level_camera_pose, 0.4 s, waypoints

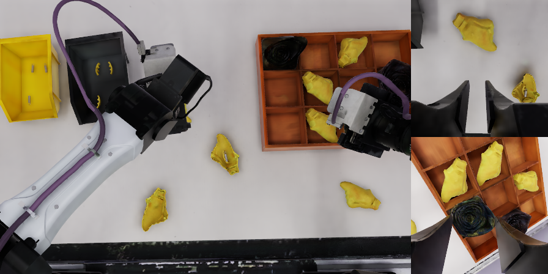R 289 710 177, -39 79 47, 35 -35 87, 59. L -71 760 185, -1 93 38, 99 -4 13, 21. Camera 863, 0 98 19, 100 0 0
R572677294461579547535465587059 L482690296499593538599496513021

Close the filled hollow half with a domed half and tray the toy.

R580679278477587544529463588060 L466683305498588547600499505021
